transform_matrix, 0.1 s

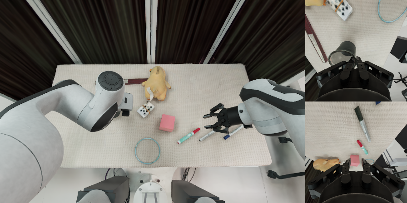R 399 -241 129, -5 64 -77, -100 -7 0, 38. L 405 223 143, -2 26 -97, -100 -7 0, 7. Camera 207 16 848, 36 1 -93, 6 -100 2
right matrix: 0.056 -0.997 -0.050 0.399 -0.767 -0.075 0.638 -0.241 -0.640 0.002 -0.769 0.129; gripper: 0.038
left matrix: 0.067 -0.998 -0.019 0.405 -0.963 -0.069 0.261 0.223 -0.262 0.000 -0.965 0.143; gripper: 0.007

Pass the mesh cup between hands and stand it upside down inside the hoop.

right matrix: 0.055 -0.997 -0.048 0.401 -0.772 -0.074 0.631 -0.231 -0.633 0.003 -0.774 0.136; gripper: 0.078
left matrix: 0.075 -0.997 -0.016 0.406 -0.972 -0.076 0.223 0.222 -0.224 -0.001 -0.975 0.143; gripper: 0.000
